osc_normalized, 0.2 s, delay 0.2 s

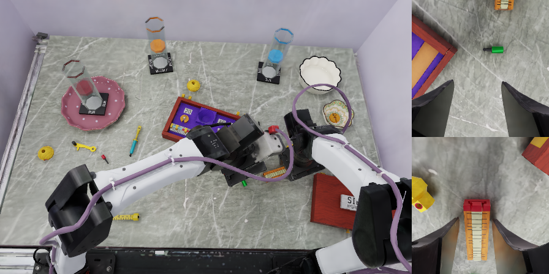R 278 -269 18, 10 -26 -96, -94 -34 0, 40. L 256 -101 103, 18 -49 -85, -94 -35 0, 59. Camera 11 12 851, 40 -4 -92, 1 -100 5

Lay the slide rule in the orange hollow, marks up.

[0.003, 0.001, 0.000, 0.002, -0.003, 0.001, 0.16, 0.000, 0.000, 0.000, 0.000, 0.000, 0.000, -0.34]
